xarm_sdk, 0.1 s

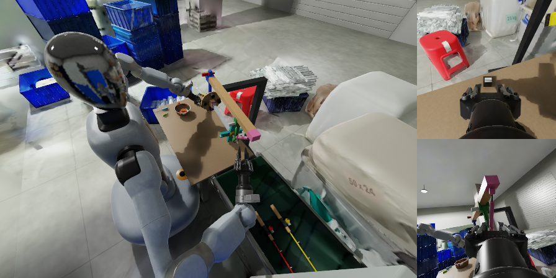R 452 -245 668, 47 80 37, 88 -40 -26, 28. L 585 391 441, 65 -26 -72, -37 -93 1, 43. Camera 75 -585 1304, 32 57 -76, 87 -49 0
right.set_servo_cartesian([452.3, -245.3, 667.9, -35.3, -63.2, -82.2])
right.set_gripper_position(237)
left.set_servo_cartesian([585.2, 391.1, 440.6, 179.6, -44.0, -21.2])
left.set_gripper_position(359)

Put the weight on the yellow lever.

right.set_servo_cartesian([452.2, -245.1, 667.8, -35.4, -63.2, -82.3])
right.set_gripper_position(235)
left.set_servo_cartesian([587.8, 391.7, 432.9, 179.7, -43.9, -21.1])
left.set_gripper_position(366)
